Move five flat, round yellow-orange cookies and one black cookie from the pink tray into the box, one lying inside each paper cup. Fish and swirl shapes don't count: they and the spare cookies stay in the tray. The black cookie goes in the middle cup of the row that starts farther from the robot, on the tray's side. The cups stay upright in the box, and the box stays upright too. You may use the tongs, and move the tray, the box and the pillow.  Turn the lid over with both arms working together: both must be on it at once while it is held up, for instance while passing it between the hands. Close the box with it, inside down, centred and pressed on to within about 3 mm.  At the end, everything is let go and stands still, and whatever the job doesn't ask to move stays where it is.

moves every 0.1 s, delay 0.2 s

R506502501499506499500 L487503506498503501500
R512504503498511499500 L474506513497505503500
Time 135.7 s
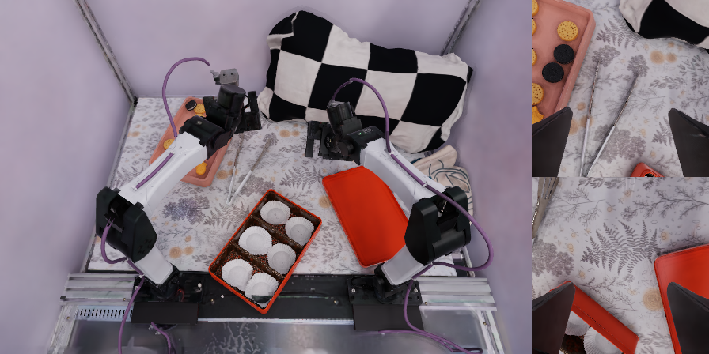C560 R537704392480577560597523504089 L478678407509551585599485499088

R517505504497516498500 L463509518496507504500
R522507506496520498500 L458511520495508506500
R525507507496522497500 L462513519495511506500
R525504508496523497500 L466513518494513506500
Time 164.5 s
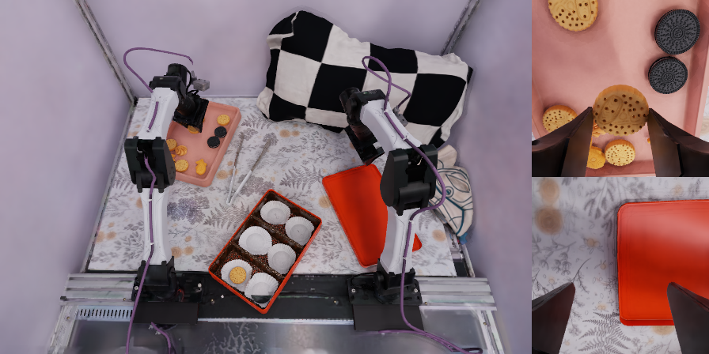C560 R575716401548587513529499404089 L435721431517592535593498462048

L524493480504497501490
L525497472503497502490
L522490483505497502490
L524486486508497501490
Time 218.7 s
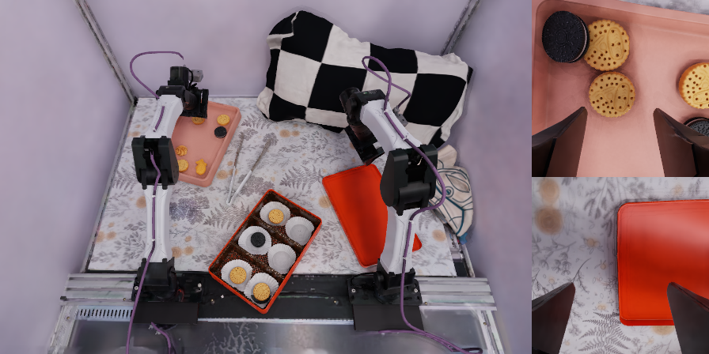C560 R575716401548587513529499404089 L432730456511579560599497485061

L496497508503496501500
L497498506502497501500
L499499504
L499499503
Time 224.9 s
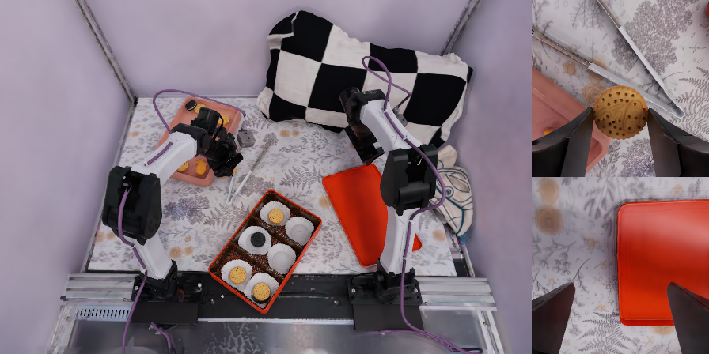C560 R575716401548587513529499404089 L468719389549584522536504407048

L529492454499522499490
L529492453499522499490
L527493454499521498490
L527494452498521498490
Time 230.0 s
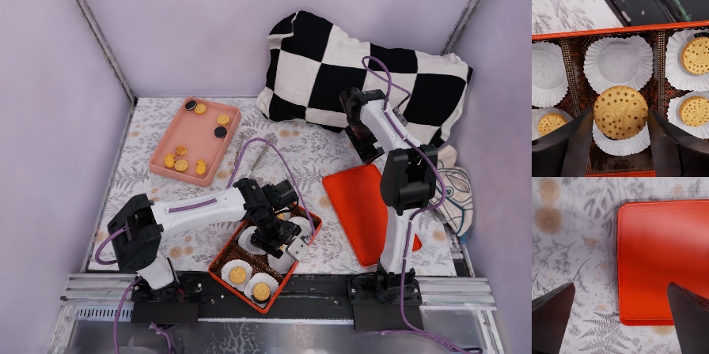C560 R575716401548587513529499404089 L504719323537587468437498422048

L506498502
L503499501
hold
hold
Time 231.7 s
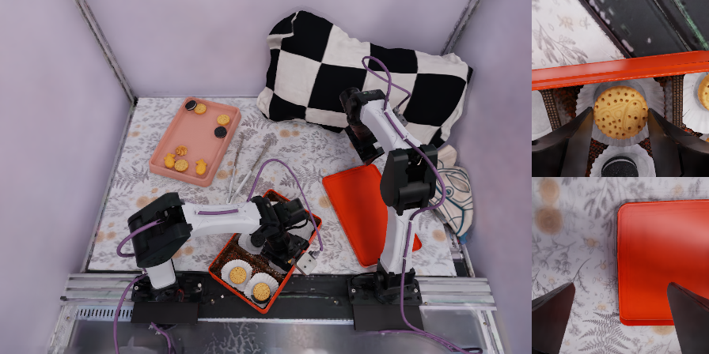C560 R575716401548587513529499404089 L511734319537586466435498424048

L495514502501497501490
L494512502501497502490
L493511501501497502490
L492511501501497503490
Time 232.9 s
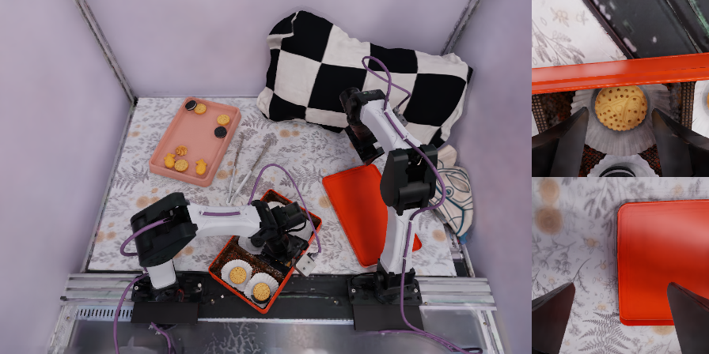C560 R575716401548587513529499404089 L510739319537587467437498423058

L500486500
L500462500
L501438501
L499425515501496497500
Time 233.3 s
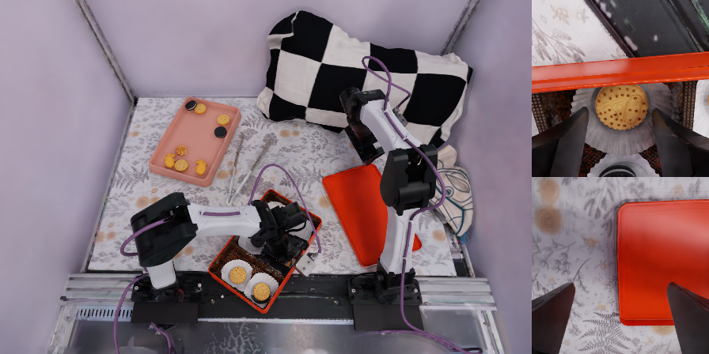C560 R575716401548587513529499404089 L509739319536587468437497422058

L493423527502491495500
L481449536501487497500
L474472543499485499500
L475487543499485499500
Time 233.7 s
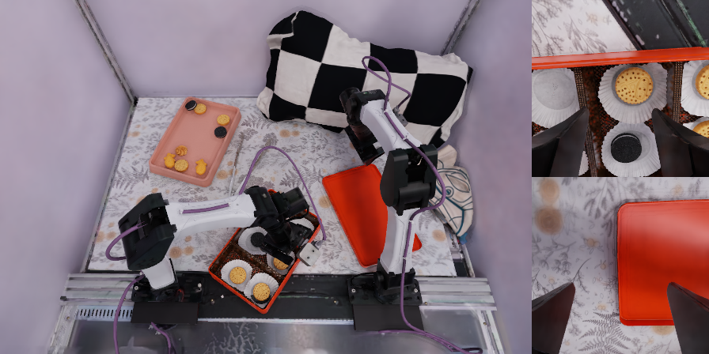C560 R575716401548587513529499404089 L510720325542586472442502418058

L484489532500489498500
L487489531501490496500
L487489533501490495500
L484490541501487494500
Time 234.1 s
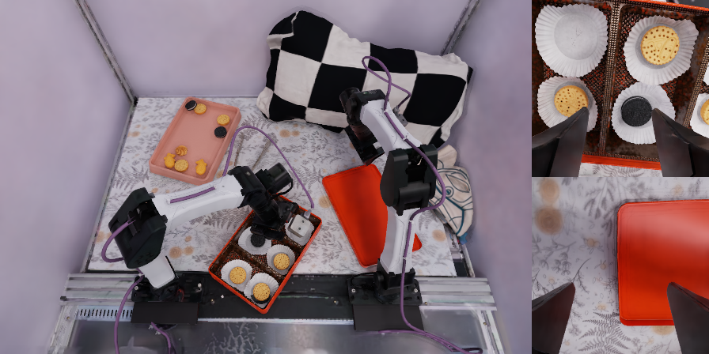C560 R575716401548587513529499404089 L503719337544587478456500410058

L487490534501489495500
L489490534501490494500
L491491534501490494500
L489491542501488493500
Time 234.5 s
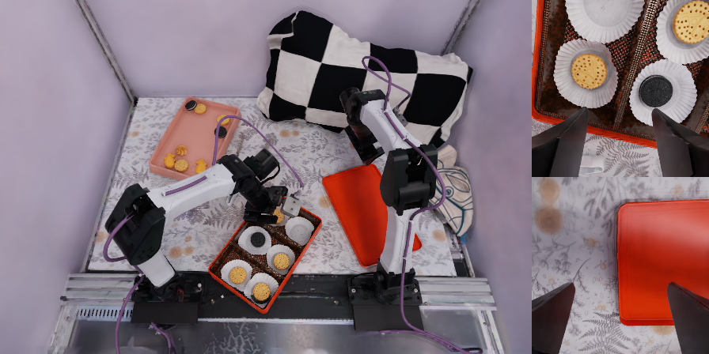C560 R575716401548587513529499404089 L498719347548587484468501405058

L492492537501490493500
L494491537501490493500
L497488539502489492500
L494486547502487491500
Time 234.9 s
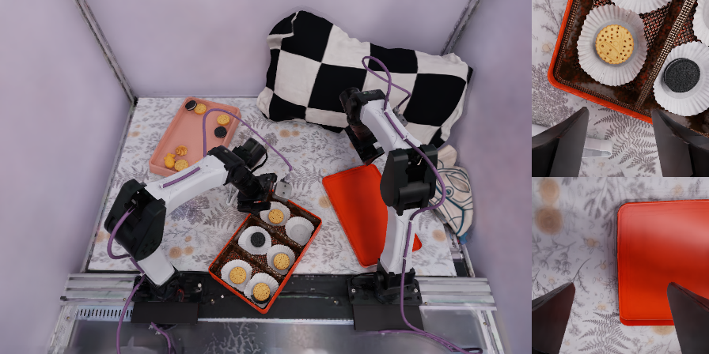C560 R575716401548587513529499404089 L492720357550586491480501402057

L496485541503489491500
L496485541503489492500
L497485541503489492500
L495485548503486491500
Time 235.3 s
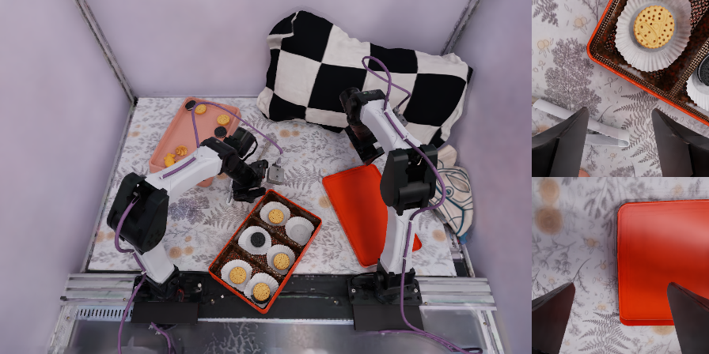C560 R575716401548587513529499404089 L488721368552585498493502400057

L495486543502488492500
L494486542502488492500
L495485543503488492500
L491485549504486491500
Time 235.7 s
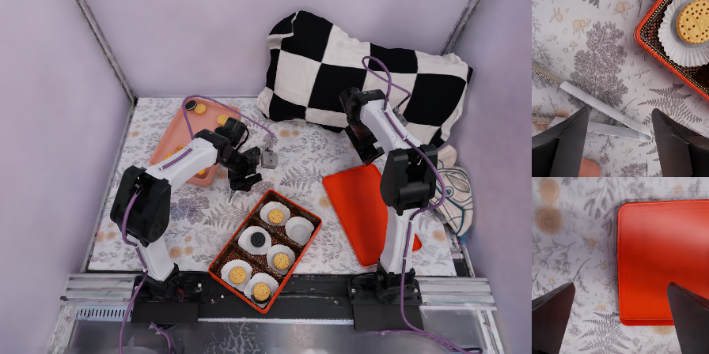C560 R575716401548587513529499404089 L484721379553584506507503400057

L493486542504488492500
L492485544504488492500
L493485545504488492500
L490484553504486492500
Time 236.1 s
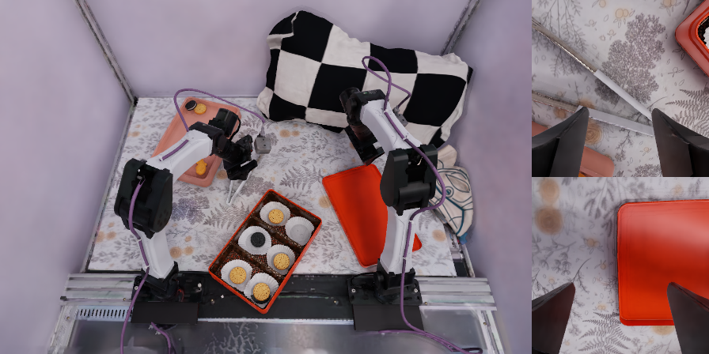C560 R575716401548587513529499404089 L480722389554583514520503402057

L491485544504488493500
L491485544504488493500
L490485544504487494500
L487484553505485494500
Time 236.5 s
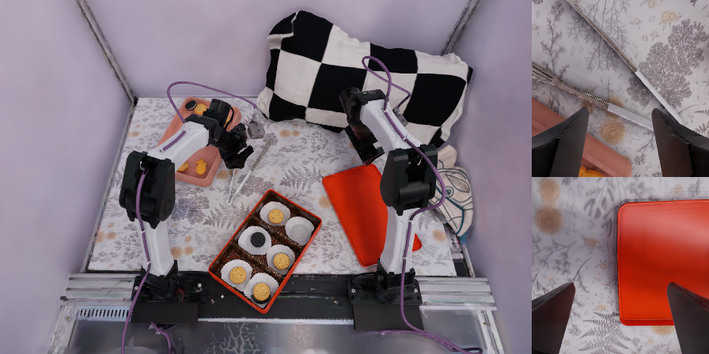C560 R575716401548587513529499404089 L476722400554581521533502406057

L487485546505487495500
L485486546505486495504
L484486547505486496500
L482485554506484496500
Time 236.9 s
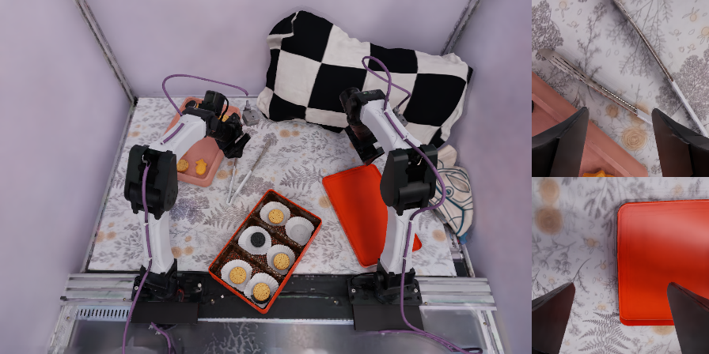C560 R575716401548587513529499404089 L473722411554579528544501410058

L483485547506486496500
L481486546505485496500
L481485547505485496500
L480484554506483496500
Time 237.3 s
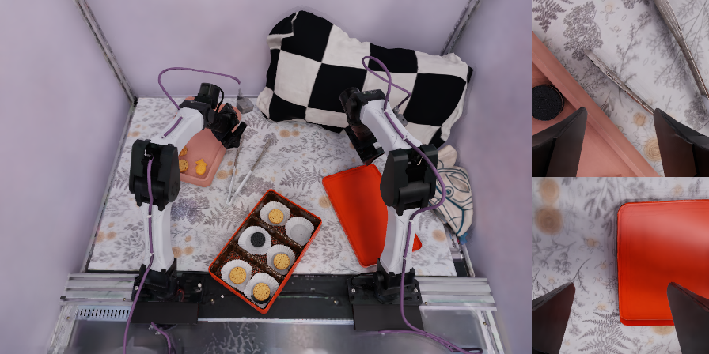C560 R575716401548587513529499404089 L469723422552578535556500417061

L481487544505486497500
L480491542504485497500
L480494543504484497500
L479495547504483497500
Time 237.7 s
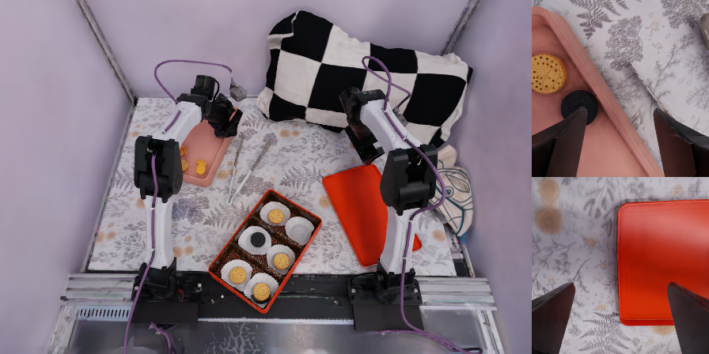C560 R575716401548587513529499404089 L465723434548576543566500425061

L480495538504485498500
L481497532503486498500
L483496526503488498500
L486494527505489498500
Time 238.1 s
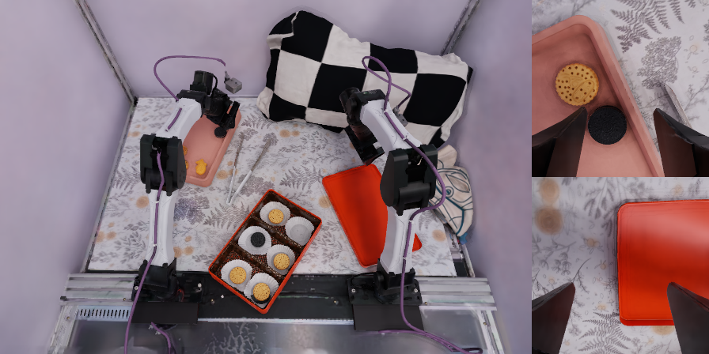C560 R575716401548587513529499404089 L462726444543575549576499435061

L486494525505490498500
L486493523505491499500
L487489524507492499500
L487487524507493499500
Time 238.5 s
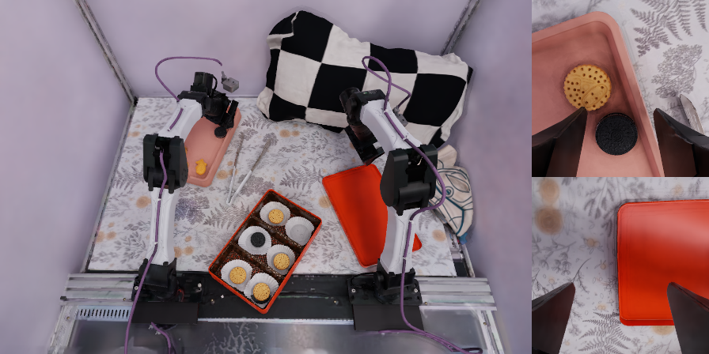C560 R575716401548587513529499404089 L460730448540576551581497442061

L488486523507494499500
L488487523507494498500
L487488521507494499500
L488487518506495499500
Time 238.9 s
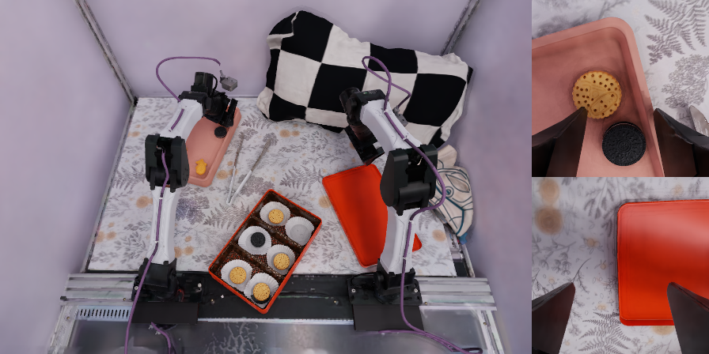C560 R575716401548587513529499404089 L459732451537576554584497446061

L490485517507496499500
L490485516506497500500
L491485514506498500500
L491485513506498500500
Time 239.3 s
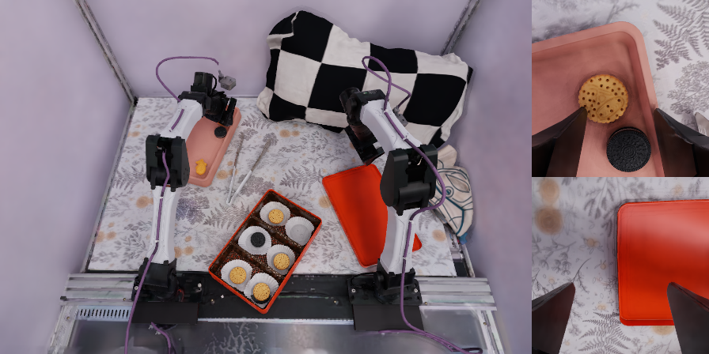C560 R575716401548587513529499404089 L458732453536575555586497449061

L491486512506498500500
L492486511505498500500
L494487510505499500500
L498489507504500500500
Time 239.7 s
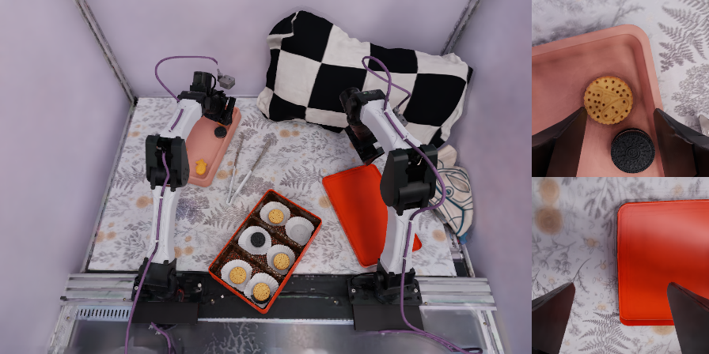C560 R575716401548587513529499404089 L457732454535575557586497449061

L501497502
L502501499
L502501498
L502501498
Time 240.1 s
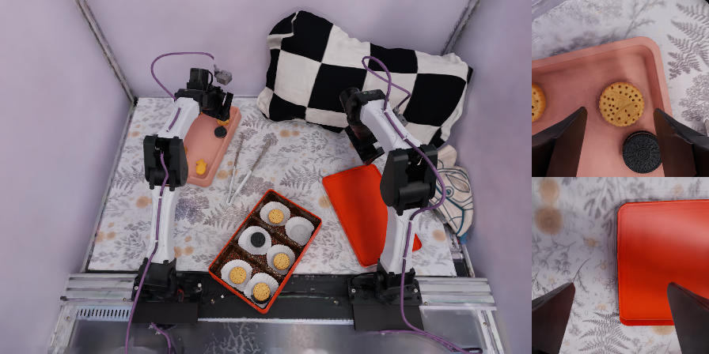C560 R575716401548587513529499404089 L455729456535572560587499450061

L502502498
L502502498
L502502498
L501502498
L501502498
L500502498
L500510498
L500519499
L500521499
L500517502
L500512503
L501510504
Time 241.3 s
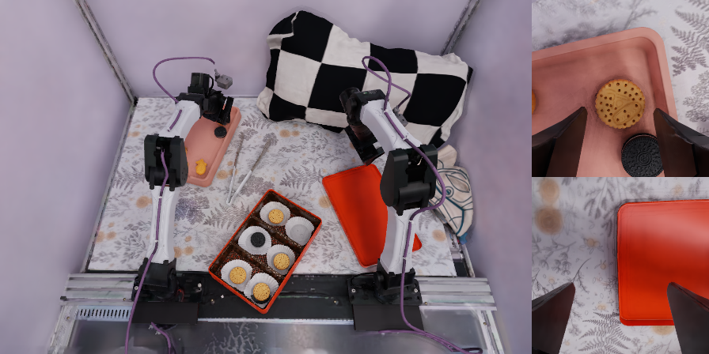C560 R575716401548587513529499404089 L455734455535573559587499450061

L501510502
L500510501
L500510500
L500511499
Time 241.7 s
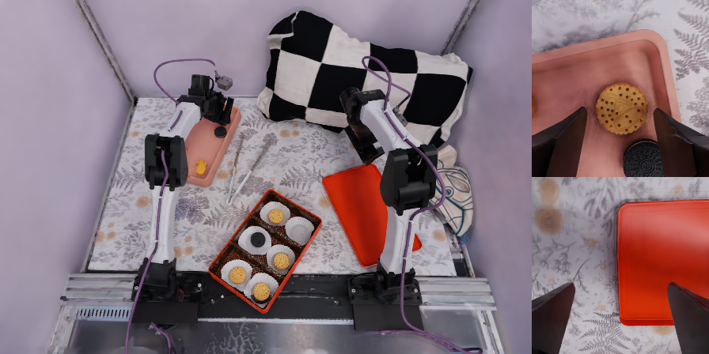C560 R575716401548587513529499404089 L455735456535572560587500450061

L500509499
L500509499
L499509499
L500509499
L500509499498500500474
L500508498498500500474
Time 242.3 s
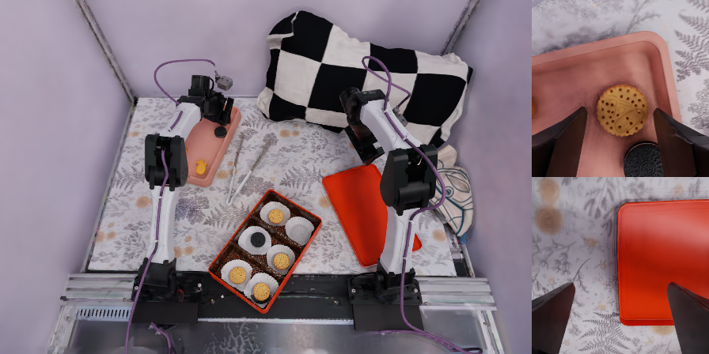C560 R575716401548587513529499404089 L455735457535571561587500450061

L500504499499500500481
L500501499500500500488
L500501499500500500488
L500501499500500500488
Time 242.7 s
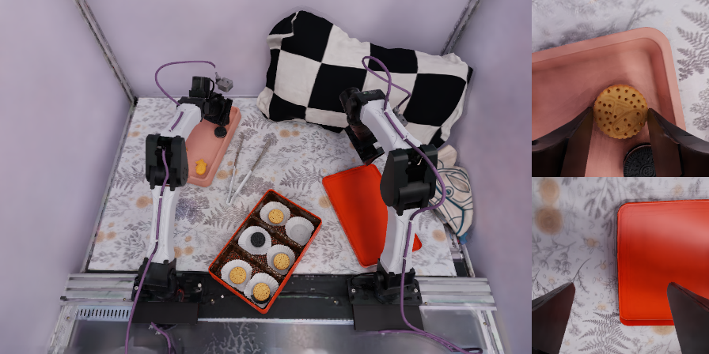C560 R575716401548587513529499404089 L455737456535572560587499450048

L500494499
L500487499
L500473499
L500459499
L504439493500503500490
L508425488501506500490
L516443472499511501490
L522459459498516502490
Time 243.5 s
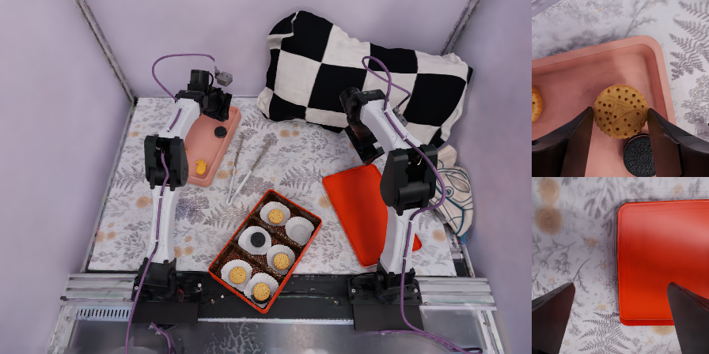C560 R575716401548587513529499404089 L455727457535572560586500450048

L529472450498519502490
L527471462501516500490
L529467467504517499490
L528467470506518499490
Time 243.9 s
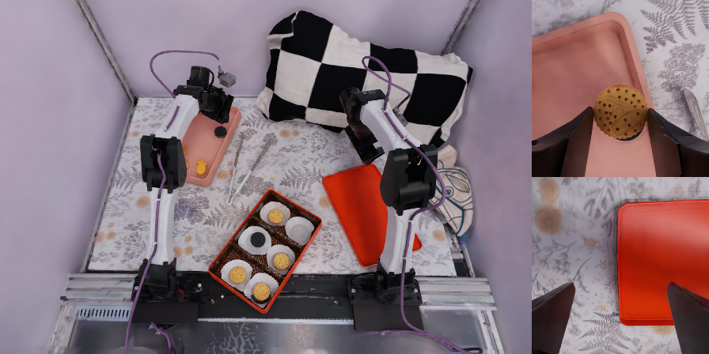C560 R575716401548587513529499404089 L458725446538577551581499441048

L529470463506520500490
L526469473506517499490
L529467473507517498490
L529468471507518498490
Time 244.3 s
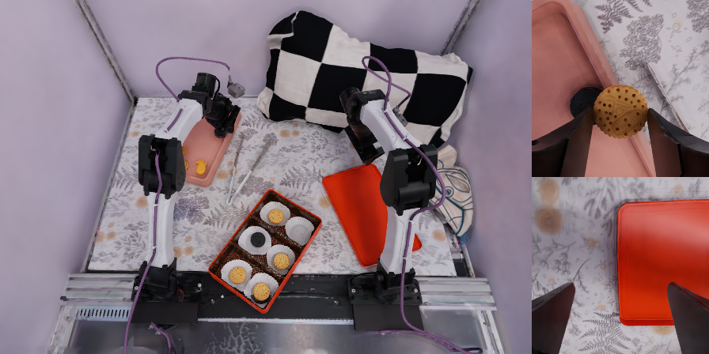C560 R575716401548587513529499404089 L464725435543579543571499430048

L530473460505520499490
L533472457505522499490
L536470458505523498490
L534472457505523498490
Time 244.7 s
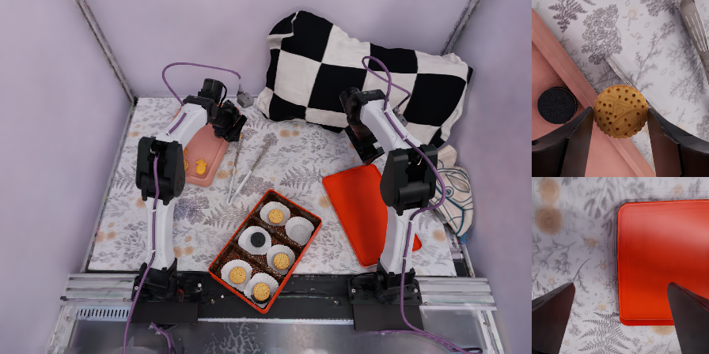C560 R575716401548587513529499404089 L470724426547580536560501420048

L525475469504517498490
L523478465502516498490
L524479463502517498490
L527481454500519499490
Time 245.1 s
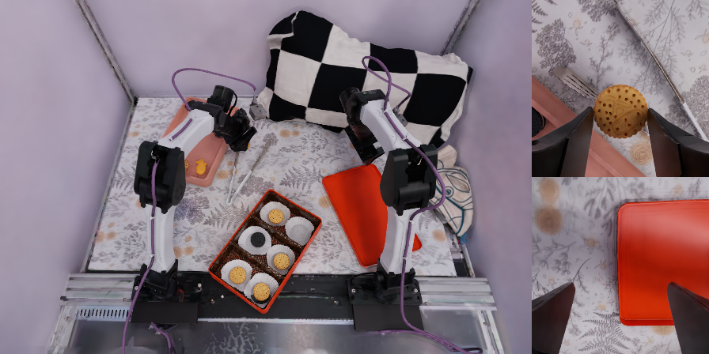C560 R575716401548587513529499404089 L478722416552580529544504410048

L523479462501516498490
L525477462501517498490
L523480459500517499490
L525482452499519500490
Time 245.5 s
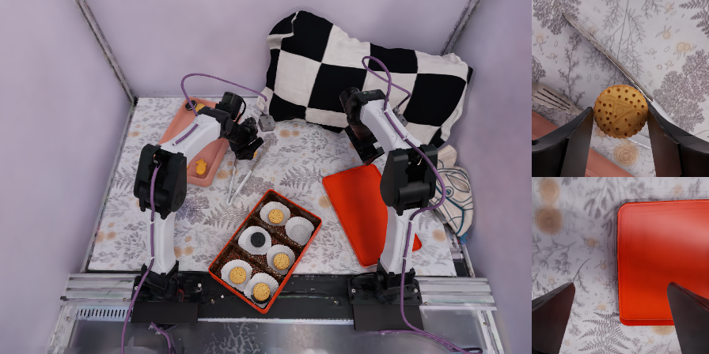C560 R575716401548587513529499404089 L485722406555581520529505404048

L529483446499521500490
L529483445499522499490
L527482446499521499490
L525483447498521499490
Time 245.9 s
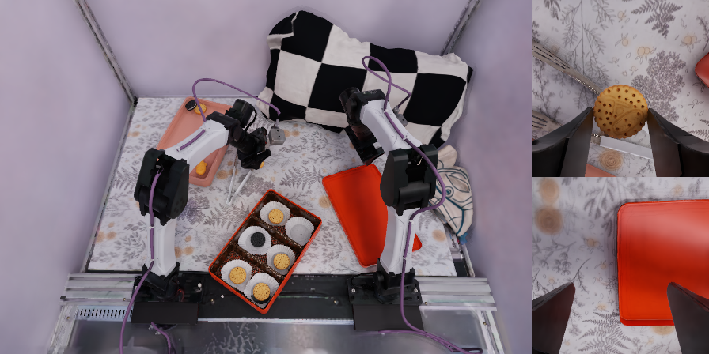C560 R575716401548587513529499404089 L493722394555583510511505401048

L525484447498521500490
L525485446497521500490
L516485458497515499490
L515485458497515499490
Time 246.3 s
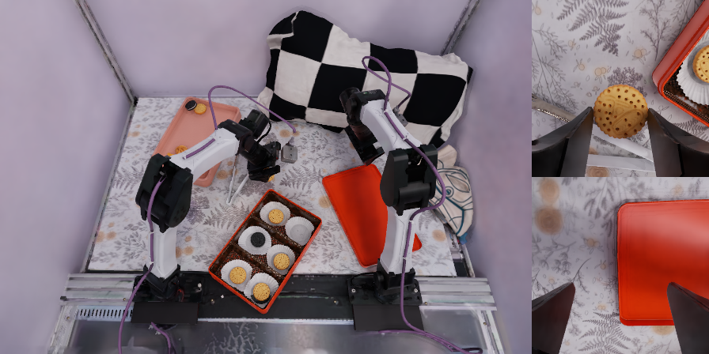C560 R575716401548587513529499404089 L500722383554584501494505400048

L515484457497515500490
L520484450497518500490
L524485444497520501490
L523484444497521501490
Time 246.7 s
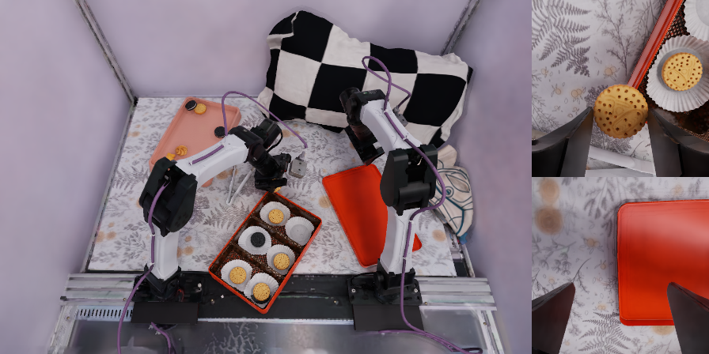C560 R575716401548587513529499404089 L505722374551586492479503402048

L519483449497519500490
L513482463498514500490
L512482469498511499490
L511481473498510499490
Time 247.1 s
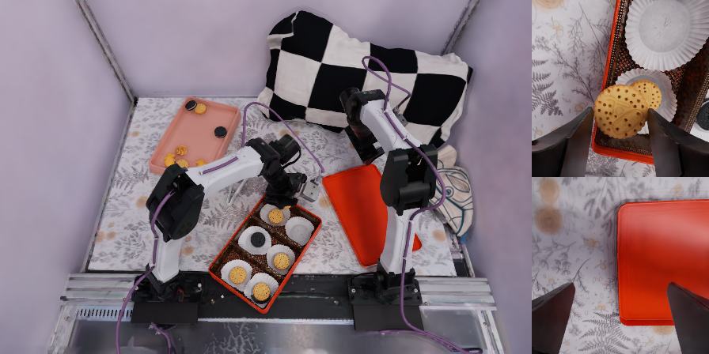C560 R575716401548587513529499404089 L513723359545587481460501408048

L512481474498509498490
L512481476498509498490
L509483481498507498490
L507483484498506499490
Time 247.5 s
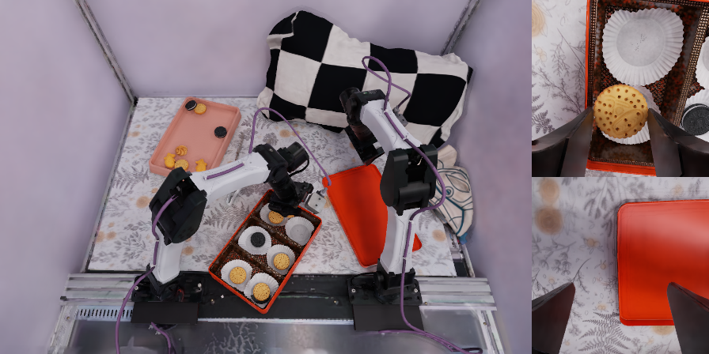C560 R575716401548587513529499404089 L516723353542588477452500412048

L507485485498505499490
L507486484497505499490
L506488483497505499490
L505488486497504500490
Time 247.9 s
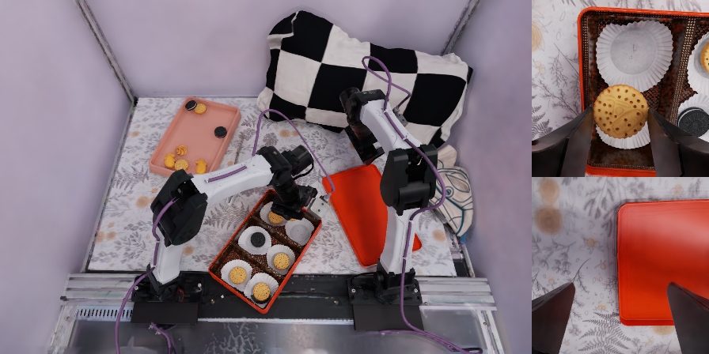C560 R575716401548587513529499404089 L518722350542588476448501415048

L505489487497504500490
L505489487497504500490
L504489488497503500490
L502489489497503499490
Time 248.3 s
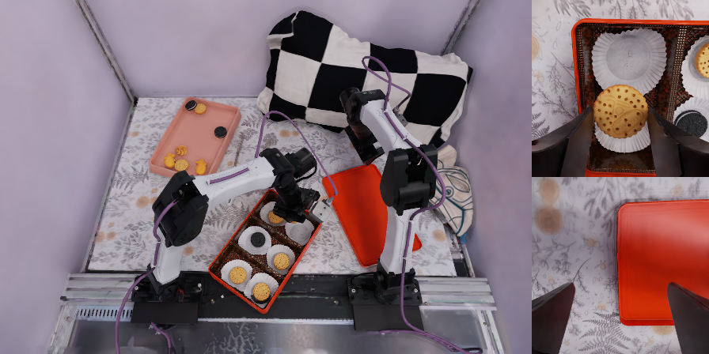C560 R575716401548587513529499404089 L519721348541588474445501416048

L502489491497502499490
L502489492497502499490
L502489491497501499490
L502489492497501499490
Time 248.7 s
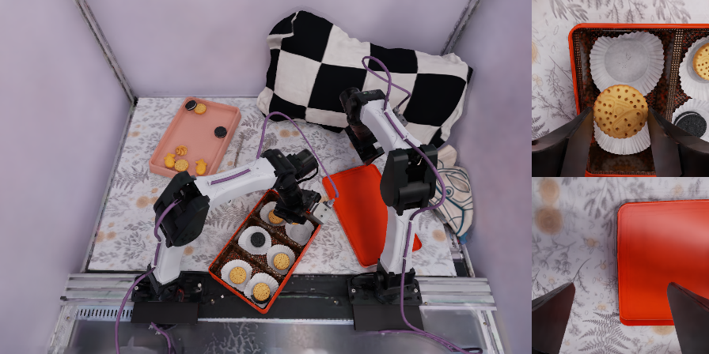C560 R575716401548587513529499404089 L519721347540588474444501417048

L502490492497501499490
L501491493
L500494495
L500497497
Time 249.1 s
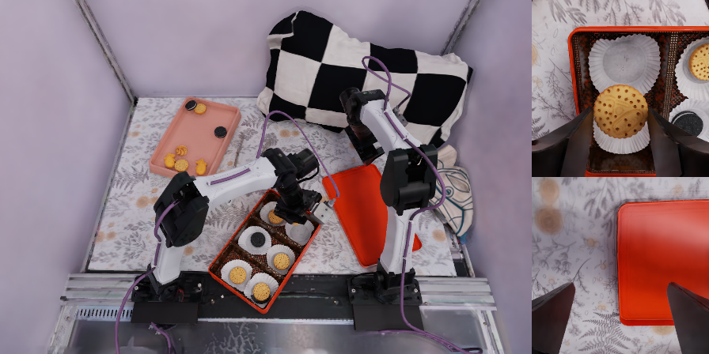C560 R575716401548587513529499404089 L520720346540587472444500417048

L500497499
L501497500
L501497501
L501497501
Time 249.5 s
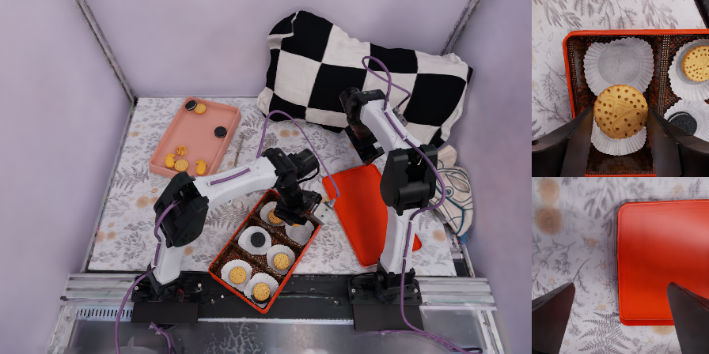C560 R575716401548587513529499404089 L520719345540587470443498418048

L501497501
L501498501
L501498501
L501498501
L501498501
L501498501
R496510499498500507483 L509509496
R493521499496500513483 L517521491
R492522499496499513487 L517523490
R490529499494499517483 L511535493
R486533499493498519484 L501548498499498504490
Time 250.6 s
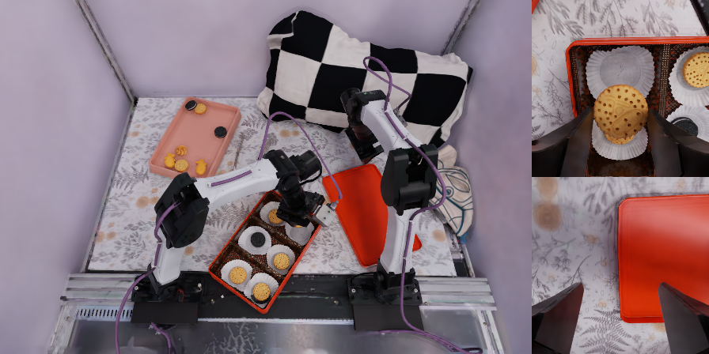C560 R574718401544589512529499404073 L523719343541586471442500419048

R483538499492497521475 L495556501498497505490
R483541498491497522486 L494557502498498506490
R484539498493496520480 L495549502499498505490
R484537499494497519488 L496542502499498504490
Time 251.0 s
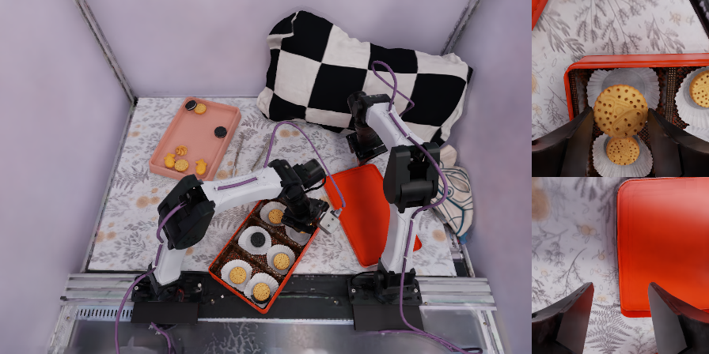C560 R572725400530595507528499404049 L525726341543586471442501419048

R486535500496497516486 L494536501499498504490
R488534501497497513494 L493533501499499505490
R491530501498497509495 L492531500499499505490
R493525501499498507500 L490530499498499506490
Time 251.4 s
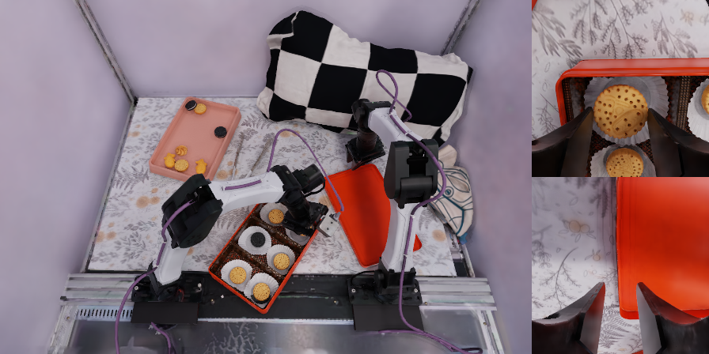C560 R570734400516599502530498405031 L526731342544585471442502418048

R495520502499498505500 L489528498498499506490
R496517501499499504500 L489527498498499506490
R497515500499499503500 L489527498498499507490
R498513498498499503500 L488527498498499507490
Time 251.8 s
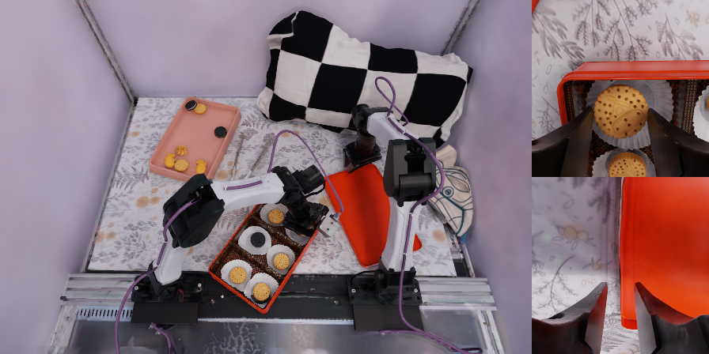C560 R568739400511599502531499405028 L527733342544585472442503418048

R498511497498499503500 L488526498498499507490
R498510498498499503500 L489523498498499506490
R498510497498499503500 L492514500499499504490
R498510497498499502500 L497505502
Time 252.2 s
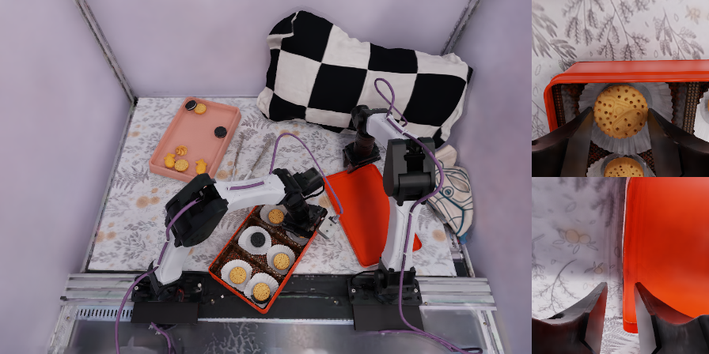C560 R568740401511599503531499405028 L525737342542586470442500418048

R499509497498499502500 L499500503
R499505498 L499500503
R499502500500500501472 L499500503501499500514
R500500500500500500472 L500500502501499500510
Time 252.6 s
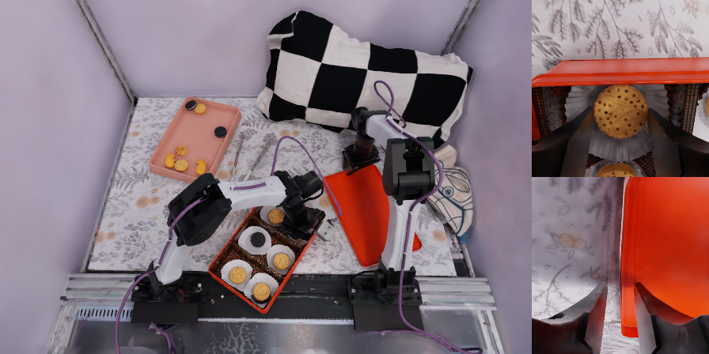C560 R568742400509600501531498405028 L524739341540586469442497418048

R500500501500500500482 L500500502501499500508
hold
hold
L500498499
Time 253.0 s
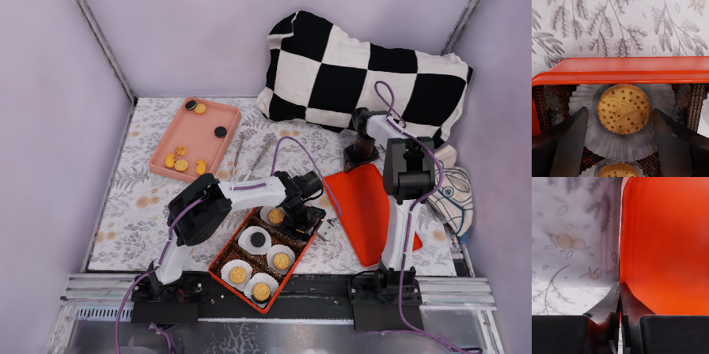C560 R568743400508600501532498405002 L524740342540587471443499418058

R500491500 L500491499
R500482500 L500484499
R500467500 L500462499
R500452500 L502440499
R501441498 L504428500
R501436493 L504425500501501497500
R501449489 L499443498
